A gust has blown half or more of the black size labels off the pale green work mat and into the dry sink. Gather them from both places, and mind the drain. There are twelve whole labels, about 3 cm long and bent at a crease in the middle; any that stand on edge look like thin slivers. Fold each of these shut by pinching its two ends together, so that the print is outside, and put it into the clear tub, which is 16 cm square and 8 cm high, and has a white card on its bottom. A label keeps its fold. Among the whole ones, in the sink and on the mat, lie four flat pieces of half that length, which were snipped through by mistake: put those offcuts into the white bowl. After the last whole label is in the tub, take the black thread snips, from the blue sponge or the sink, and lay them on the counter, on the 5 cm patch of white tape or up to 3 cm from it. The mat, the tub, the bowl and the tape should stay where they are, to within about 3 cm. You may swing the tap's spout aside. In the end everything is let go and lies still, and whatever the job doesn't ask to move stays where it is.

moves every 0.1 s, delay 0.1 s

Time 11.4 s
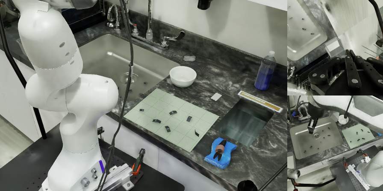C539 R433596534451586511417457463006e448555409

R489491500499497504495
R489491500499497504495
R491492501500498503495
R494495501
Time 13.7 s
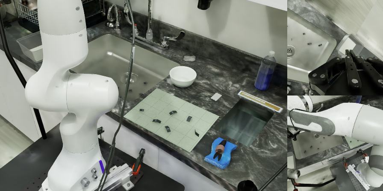C539 R415627565462592494408463515006e447560449

R462573555488525490495e491542569
R461573551489525491495e490545565
R461572547490524492495e489547560
R463569541491523492495e489548554
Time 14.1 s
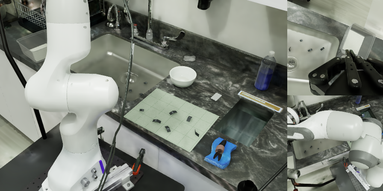C539 R403649578466593489413473541006e445571467

R465564536492522493495e489547547
R468558531493521494495e489545540
R472551527495519495495e489541533
R477542523496516495495e490535526
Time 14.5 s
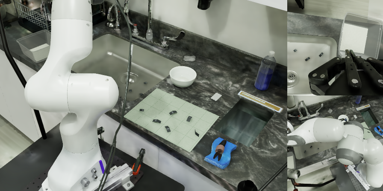C539 R393669586467593486423482561006e443583480

R482532518497512496495e492528520
R488521514499509496495e493520513
R493510512501506496495e495512507
R497504509502503496495
